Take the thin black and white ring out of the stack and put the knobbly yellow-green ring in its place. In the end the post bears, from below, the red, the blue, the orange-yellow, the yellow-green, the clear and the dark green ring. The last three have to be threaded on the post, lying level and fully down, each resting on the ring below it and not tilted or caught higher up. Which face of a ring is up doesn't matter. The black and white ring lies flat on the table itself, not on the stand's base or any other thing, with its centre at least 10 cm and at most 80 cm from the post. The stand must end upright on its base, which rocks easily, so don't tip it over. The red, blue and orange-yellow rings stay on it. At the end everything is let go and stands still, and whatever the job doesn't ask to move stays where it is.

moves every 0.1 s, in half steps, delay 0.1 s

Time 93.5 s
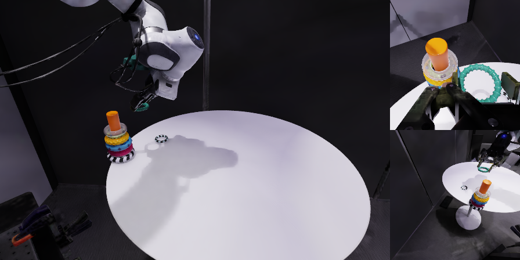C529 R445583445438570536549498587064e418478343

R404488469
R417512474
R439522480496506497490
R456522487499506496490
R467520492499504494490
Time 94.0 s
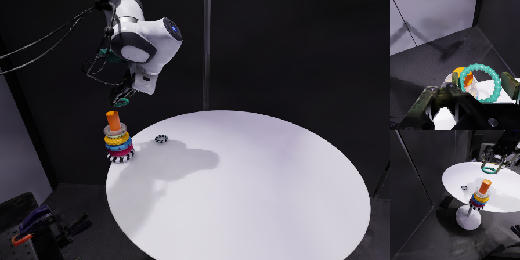C529 R429579441436569534548501588064e409470338

R475516493501504494490
R478514496501504492490
R482514499503504493490
R482514499503502493490
R484514499503502493490
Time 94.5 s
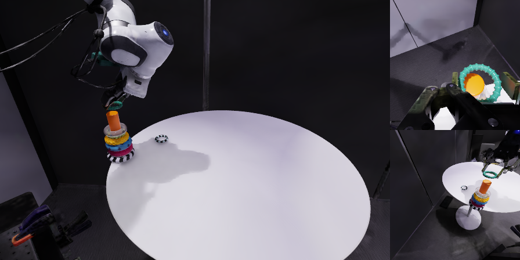C529 R424581440436569534549502587064e406469337

R485514501501502492490
R489512502501502492490
R495508503503502494490
R499506504503502494490
R501506504503502494490
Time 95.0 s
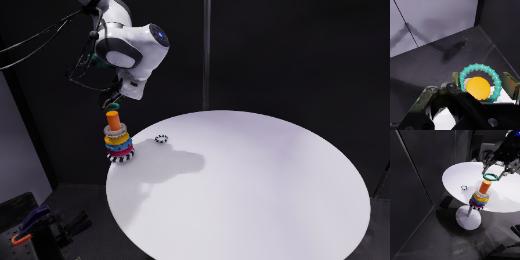C529 R422582439436569534549502587064e405468336

R503506505503502493490
R503506505503502493490
R502504502501502494490
hold
hold
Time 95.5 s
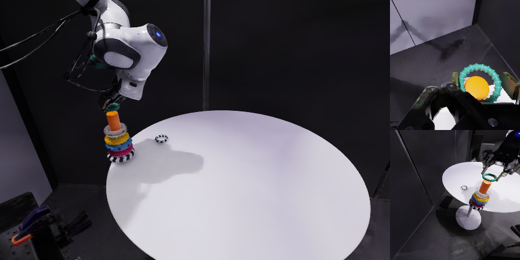C529 R422582440438570535550500587064e405468336

hold
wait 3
R502510500
R502520502
R501528504
R503534507
